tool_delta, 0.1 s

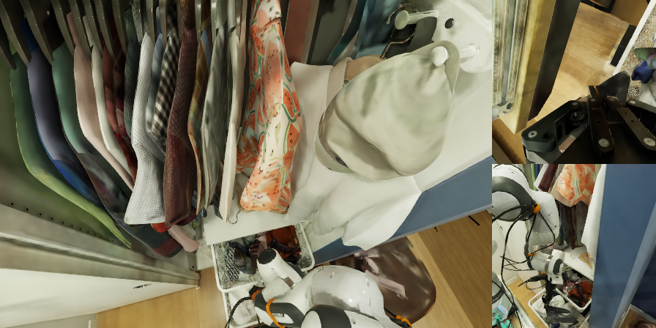R 174 1087 -78, 29 80 -52, -47 59 66, 6. Camera 1036, 0 88 48, 100 -1 0

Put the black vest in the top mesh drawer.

R537472441509498526494
